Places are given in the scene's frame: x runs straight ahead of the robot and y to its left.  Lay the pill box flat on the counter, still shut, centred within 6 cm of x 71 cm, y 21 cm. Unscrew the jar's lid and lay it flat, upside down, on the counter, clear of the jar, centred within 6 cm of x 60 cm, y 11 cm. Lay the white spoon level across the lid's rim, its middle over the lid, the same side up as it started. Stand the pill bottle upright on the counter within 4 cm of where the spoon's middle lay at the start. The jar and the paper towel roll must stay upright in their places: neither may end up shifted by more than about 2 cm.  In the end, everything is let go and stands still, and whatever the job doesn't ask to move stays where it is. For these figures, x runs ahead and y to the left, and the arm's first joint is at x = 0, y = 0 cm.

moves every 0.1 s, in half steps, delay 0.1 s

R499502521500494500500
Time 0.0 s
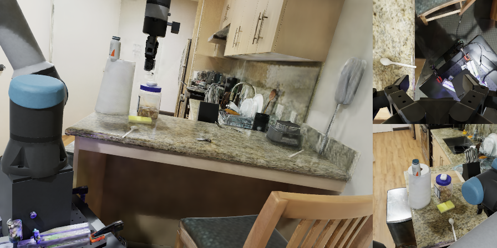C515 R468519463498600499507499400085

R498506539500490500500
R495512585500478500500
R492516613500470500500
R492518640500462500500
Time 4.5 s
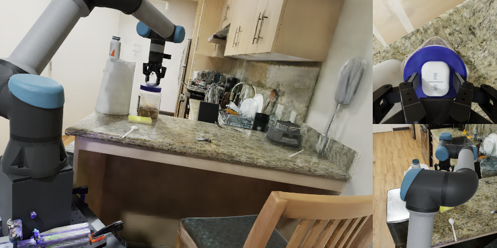C515 R459542583500600500589500455049

R500500500500500500460
R500500500500500500460
R500500500500500500460
hold
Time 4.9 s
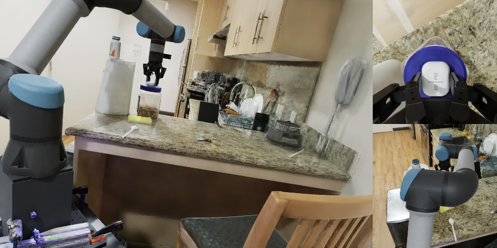C515 R459542583500600500589500455042

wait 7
R507472498
R515446494
R554448482
R587466472
R614488462
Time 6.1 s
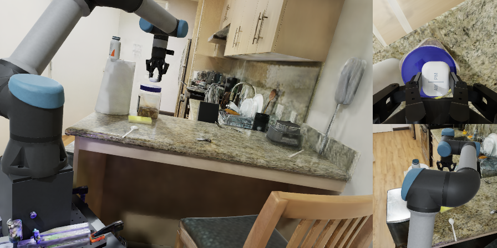C515 R464536582500600500589500455042

R616494460
R617508458
R614516460
R593556467
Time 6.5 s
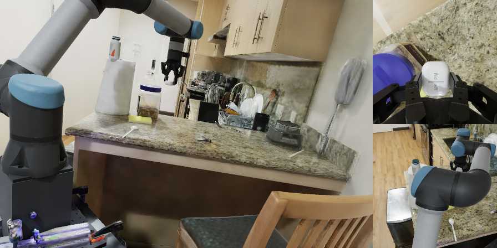C515 R486536575500600500589500455042

R573592476
R538624487
R517634493
R499640496
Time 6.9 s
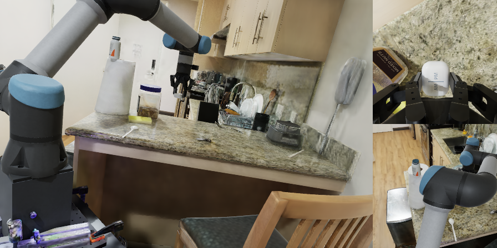C515 R498553571500600500589500455042

R499642496
R499624497
R499606497
R499570497
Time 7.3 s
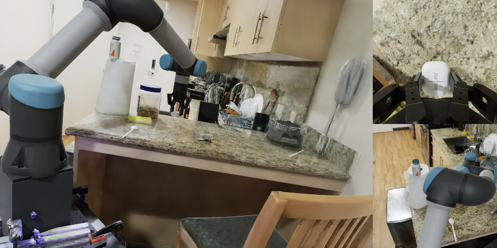C515 R498576571500600500589500455042

R499550497
R499524497
R499514497
R499504496
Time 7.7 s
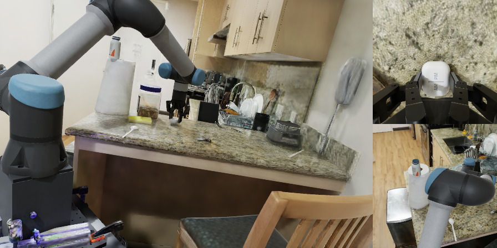C515 R498584571500600500589500455042

R499504497
R499504497
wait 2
R499500497500500500528
R499500497500500500528
R500500500500500500528
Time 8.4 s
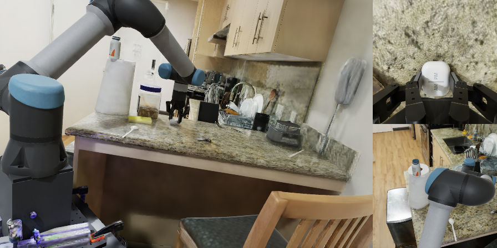C515 R498585571500600500589500455042

R502498501500500500520
R500498500500500500508
hold
hold
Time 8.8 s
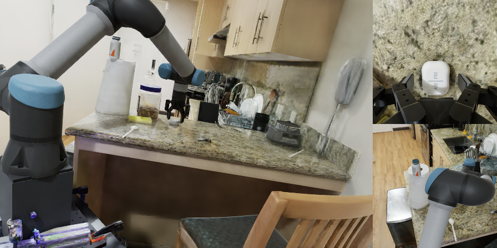C515 R498585570500600500589500455070

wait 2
R499470502
R500442500
R502402501500500500505
R501382503500500500505
R501362503501500498515
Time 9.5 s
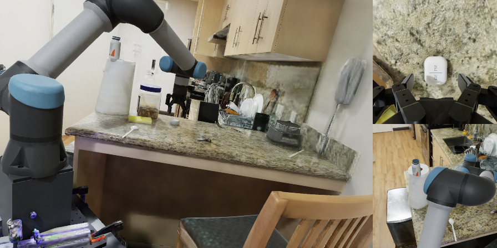C515 R497574570499600499589500455073

R499358502503500499510
R485360506503504499509
R469366511500506500500
R432400520500512500500
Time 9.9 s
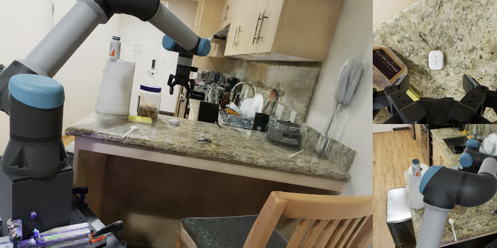C515 R496549571500600500588500453085

R405430526500518500500
R382468531501522498500
R379488530501522498500
R379502530501522498500
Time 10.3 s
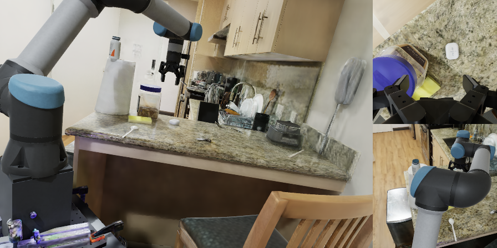C515 R479538575500600500583500444085

R379504530500522500500
R401502524500518500500
R424502519500514500500
R461500508502506501500
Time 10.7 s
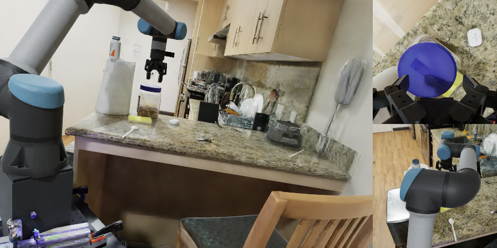C515 R460539580500600500575500433085

R482500503
hold
hold
hold
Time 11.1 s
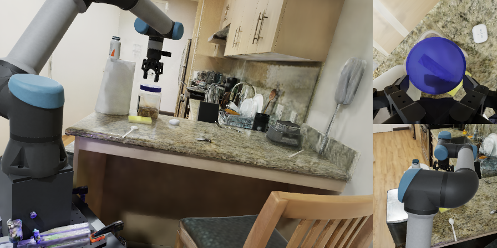C515 R456539581500600500573500432085

R506510508
R512520514
R514532515
R511536510
R507530504
R504524501
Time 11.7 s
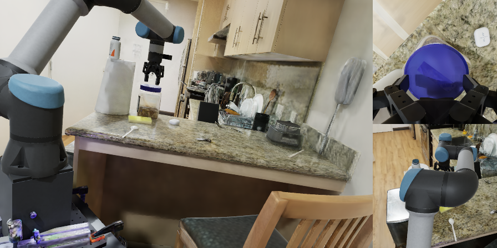C515 R458543583500600501574501432085

R503520499
R502522501
R502524501
R500524500
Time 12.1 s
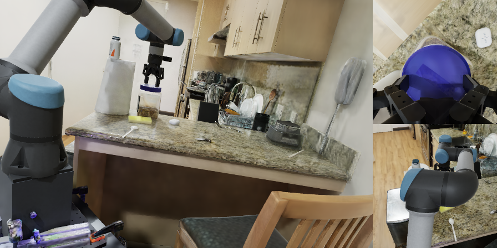C515 R458546583500600501574501432085

R501518498498490499500
R501514498498478499500
R501512498497448501500
R499512497497426501500
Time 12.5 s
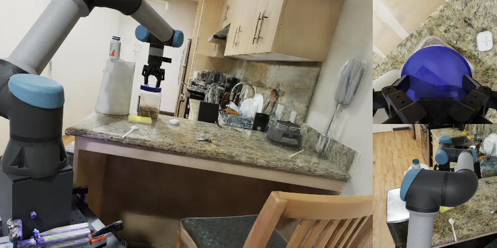C515 R458547583500600501580500440085

R499512497497410501500
R500512500498408499500
R500510500498406499500
R501510498498406499500
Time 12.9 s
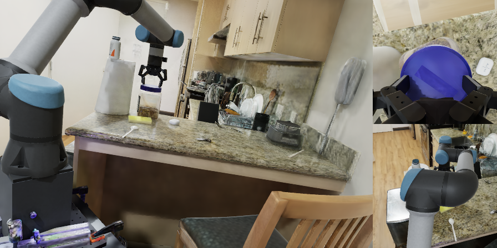C515 R458547583500600501600500491085

R501510498498406499500
R500510500498406499500
R500510500498410499500
R498510499497412501500
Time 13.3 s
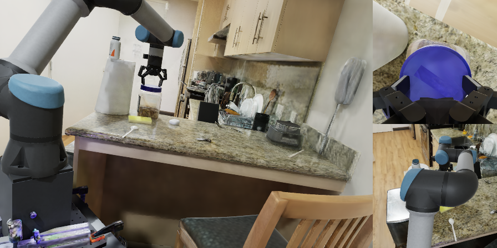C515 R458547583500600501587499549085

R498510499497434501500
R498510499497452501500
R500510500498480499500
R500510500498490499500
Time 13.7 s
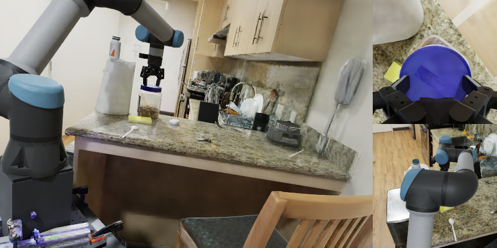C515 R458547583500600501562500579085

R503484497
R506460494
R536464474
R563484455
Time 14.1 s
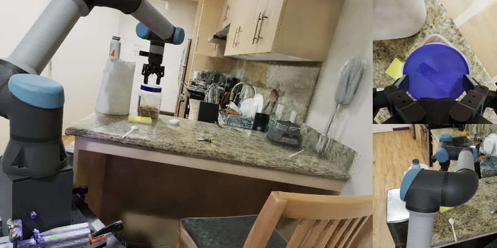C515 R459543582500600500560500580085

R566516452
R547532465
R522548484
R508550496
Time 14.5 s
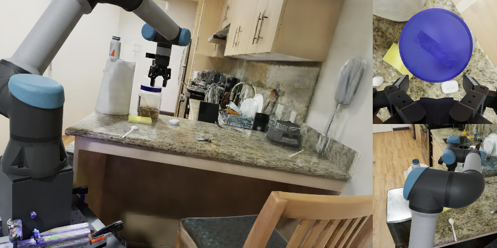C515 R468545575500600500560500580085

R499534502
R500518500
R499506497
R498506499
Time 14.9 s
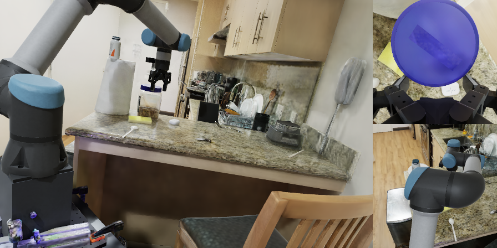C515 R469551575500600500560500580085

R500504500
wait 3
R497502501
R492502504
R490500505
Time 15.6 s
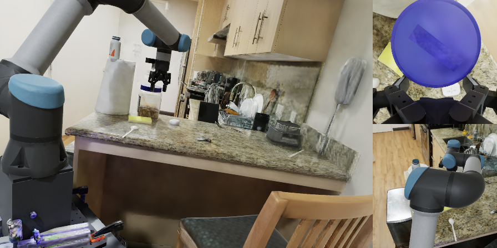C515 R469551575500600500560500580085

R490500505
R489466509
R486434512
R480432517
